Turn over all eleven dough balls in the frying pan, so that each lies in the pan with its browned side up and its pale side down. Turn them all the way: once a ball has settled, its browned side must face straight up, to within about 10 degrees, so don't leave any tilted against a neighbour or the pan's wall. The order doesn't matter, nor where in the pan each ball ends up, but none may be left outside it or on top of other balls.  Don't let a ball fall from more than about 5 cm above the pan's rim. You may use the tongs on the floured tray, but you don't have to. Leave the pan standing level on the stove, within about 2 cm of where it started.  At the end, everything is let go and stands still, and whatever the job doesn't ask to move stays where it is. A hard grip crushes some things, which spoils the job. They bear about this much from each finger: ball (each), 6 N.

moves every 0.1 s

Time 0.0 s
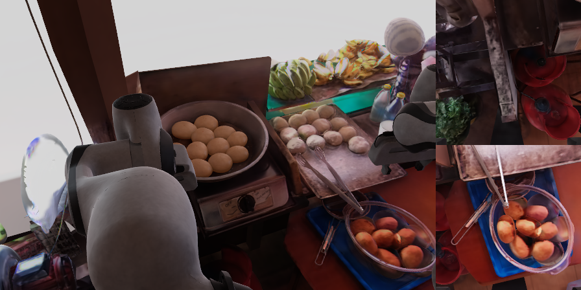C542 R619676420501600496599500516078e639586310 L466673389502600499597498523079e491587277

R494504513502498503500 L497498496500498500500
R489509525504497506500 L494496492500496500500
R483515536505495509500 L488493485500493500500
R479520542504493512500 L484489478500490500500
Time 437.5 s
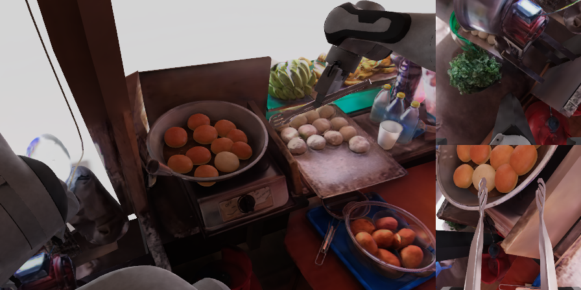C542 R574665472461587470546546576055e620588374 L425647338501600500549500587078e520604265

R521530494507526505500
R521530493510525506500
R520530493512524506500
R520530493515523506500
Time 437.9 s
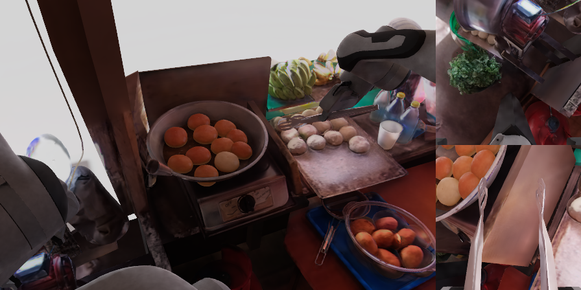C542 R582676472454588492564540566055e625585367 L425647338501600500549500587078e520604265

R519529492517521506500
R517527492520518505500
R515526492522515505500
R513524492522512504500
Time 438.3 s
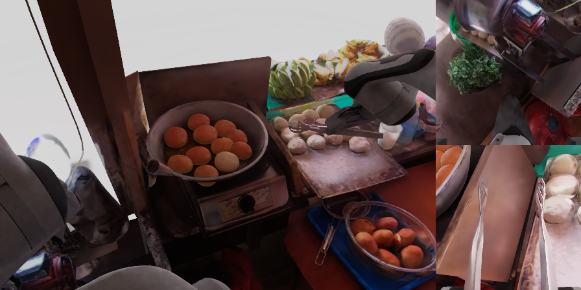C542 R590687470451585519576531557055e627583362 L425647338501600500549500587078e520604265

R512524494523511503500
R510521496522509502500
R507519499520507501500
R505519503519506500500
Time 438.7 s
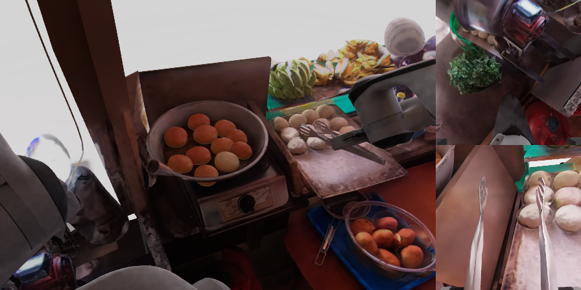C542 R595695466452577543582522553055e626583362 L425647338501600500549500587078e520604265

R503521507518505500500
R502529511518505499500
R503535513519505499500
R502542517517504499500
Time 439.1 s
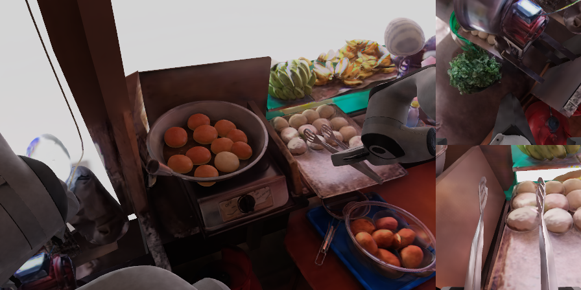C542 R598704463455568558586514549055e624584365 L425647338501600500549500587078e520604265

R502545521516503500500
R501548522514503500500
R499536522511502500500
R497537522508500499500
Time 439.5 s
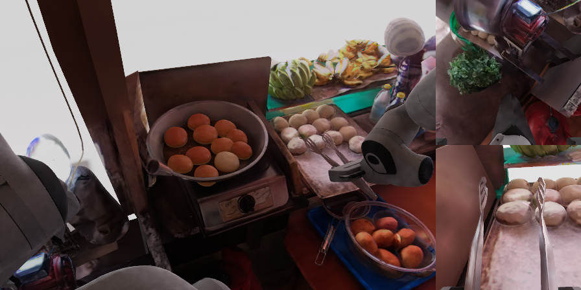C542 R599717463457562566587510547055e619589375 L425647338501600500549500587078e520604265

R494538523506499499500
R493542526506499499500
R493536527505500499500
R494535527505500499500
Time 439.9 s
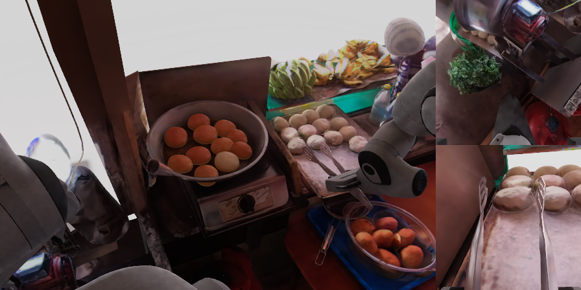C542 R599727464457562566587510548055e614594382 L425647338501600500549500587078e520604265

R495533526505500499500
R494528524506500499500
R494525523506499499500
R494519522505499499500
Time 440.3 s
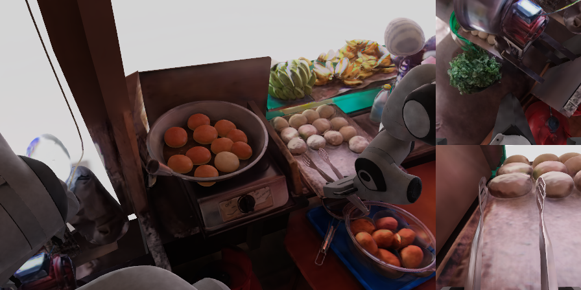C542 R599735464457562566587510548055e611598387 L425647338501600500549500587078e520604265

R494515522505499499500
R494510522506500500500
R493508521506500500500
R494506520506500500523
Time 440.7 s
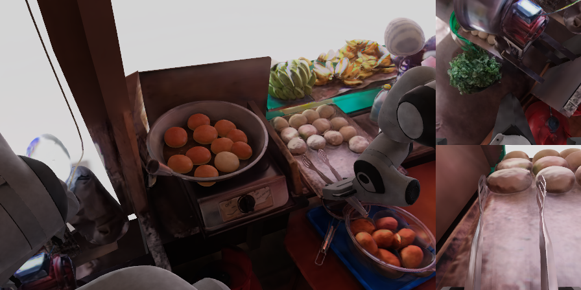C542 R599737465457562566587509548061e609600389 L425647338501600500549500587078e520604265

R494506520505499500523
R494505520505499500509
R494505519505499500500
R495506517504500499500
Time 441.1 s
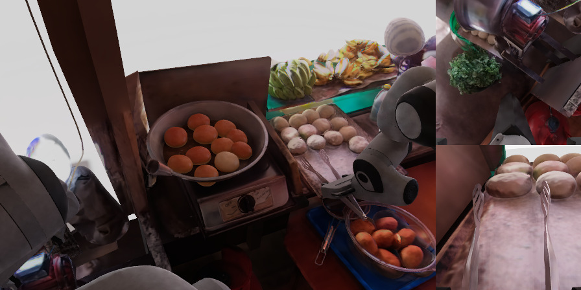C542 R598737468457560568587508548077e609601390 L425647338501600500549500587078e520604265

R496507511
R498505506
R499502502
R501490497
